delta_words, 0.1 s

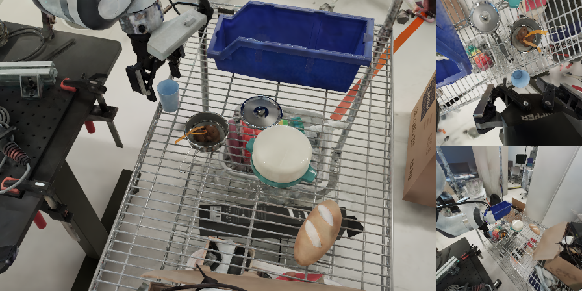R -119 763 667, 16 98 -14, -57 -2 -82, 78. Camera 823, 0 83 56, 100 0 0

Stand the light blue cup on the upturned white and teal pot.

R right 6 down 10 away 1 tipaway 1 tipright 1
